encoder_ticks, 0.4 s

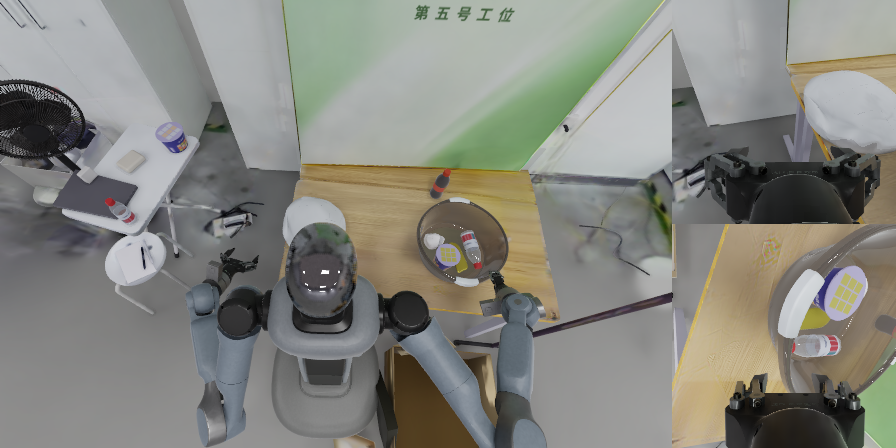R joints -147 55 103 119 -42 26 -29, 205 -622 184, 59 -23 -78, 79 36 49, 57. L joints 108 -80 -73 -135 -15 34 44, 305 328 143, 79 -23 -57, -26 -96 2, 103. Camera -176 -24 1310, 47 0 -88, 3 -100 2
376,2669,3221,3401,1568,2344,1718,57,3280,1136,1222,514,1878,2431,2547,103

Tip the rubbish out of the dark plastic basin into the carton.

381,2650,3201,3390,1557,2325,1726,56,3280,1136,1222,514,1878,2431,2547,103
